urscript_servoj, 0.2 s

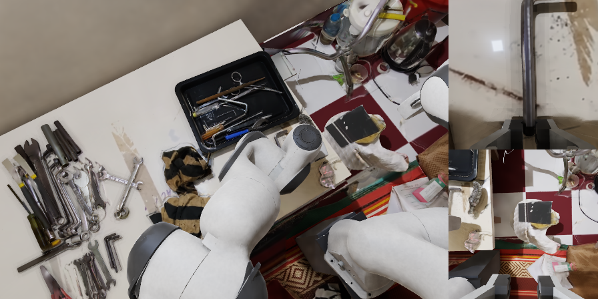R joints -22 -40 -27 -158 -20 119 15, 219 -573 297, -1 0 -100, -6 -100 0, 23. L joints -55 47 -10 -98 11 146 -15, 290 -284 26, -1 -3 -100, -19 -98 3, 10. Camera 170 18 1015, 26 -15 -95, -50 -87 0
servoj([-0.3810, -0.6902, -0.4672, -2.7570, -0.3427, 2.0827, 0.2676]) # right
rq_move(180) # right
servoj([-0.9637, 0.8259, -0.1685, -1.7079, 0.1878, 2.5453, -0.2569]) # left
rq_move(223) # left

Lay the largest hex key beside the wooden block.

servoj([-0.9621, 0.8282, -0.1702, -1.7060, 0.1893, 2.5435, -0.2520]) # left
rq_move(181) # left
